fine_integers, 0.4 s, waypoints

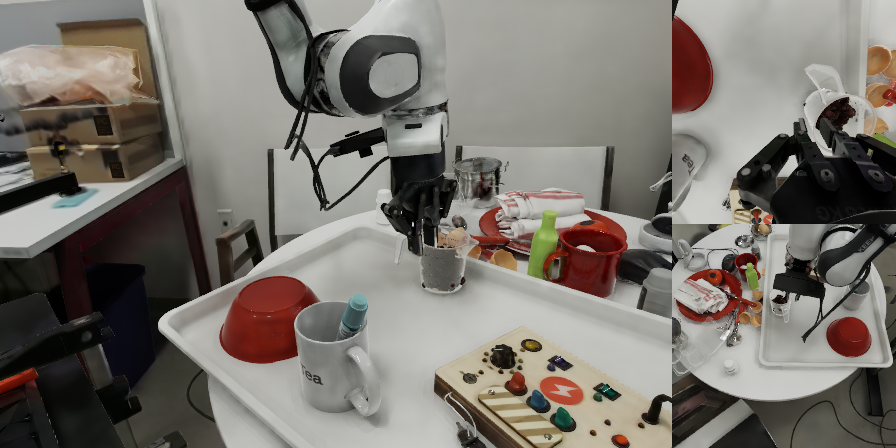R 652 36 91, 10 0 -100, 99 -10 10, 21. Camera 159 -364 396, 58 72 -39, 76 -65 -6
65159,3603,9147,22804,20574,1077,2132

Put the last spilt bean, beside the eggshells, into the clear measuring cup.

66009,3414,13369,20469,22812,941,2155
